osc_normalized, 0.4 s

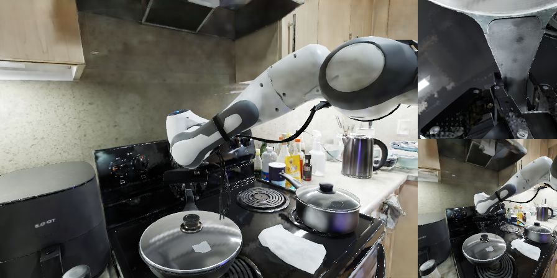R 771 111 57, 16 -14 -98, 58 81 -2, 30. Camera 146 448 409, 81 -56 -17, -58 -81 -6

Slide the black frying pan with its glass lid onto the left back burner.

[0.033, -0.179, -0.006, -0.001, -0.003, -0.378, 1.00]
